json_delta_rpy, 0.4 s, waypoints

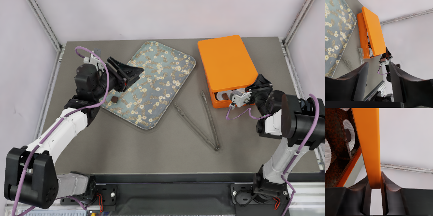R 430 -356 122, 97 19 -15, 14 5 99, 17. L 364 118 264, 77 -61 -20, -6 -38 92, 44. Camera -166 6 951, 49 3 -87, 0 -100 -4

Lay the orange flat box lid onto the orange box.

{"right": {"position": {"x": 2.5, "y": 0.4, "z": -18.7}, "rotation": {"roll": -0.1, "pitch": 1.0, "yaw": -0.5}, "grip": 0.00}, "left": {"position": {"x": 0.0, "y": 0.0, "z": -0.1}, "grip": 0.48}}
